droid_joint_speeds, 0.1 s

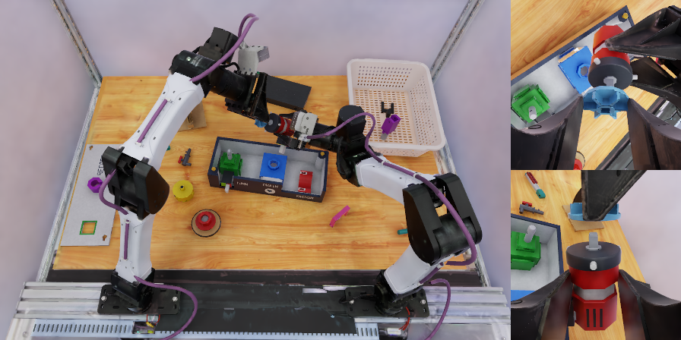R joints 21 94 51 37 -46 -38, 395 -40 219, 38 92 -8, 79 -28 54, 44. L joints -26 120 129 -63 31 -5, 397 12 260, 22 -68 -70, -58 -67 47, 44. Camera -171 17 974, 50 1 -87, 1 -100 0

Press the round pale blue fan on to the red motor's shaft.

[-0.02, 0.10, 0.04, 0.05, -0.09, 0.03, 1.00, 0.00, 0.00, 0.00, 0.00, 0.00, 0.00, 1.00]
